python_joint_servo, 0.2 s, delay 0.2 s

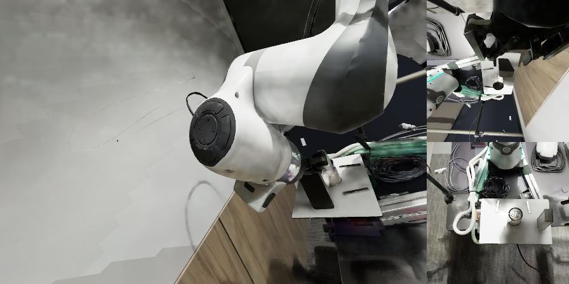R joints 56 16 -8 -127 -30 101 -29, 348 193 197, 1 -77 -64, 100 4 -4, 76. Camera 238 599 437, 60 -78 -17, -76 -48 -45
arm.servo_j([0.986, 0.278, -0.147, -2.210, -0.516, 1.754, -0.505])
arm.gripper.move(0.076)

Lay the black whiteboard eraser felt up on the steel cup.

arm.servo_j([0.982, 0.298, -0.140, -2.196, -0.508, 1.747, -0.498])
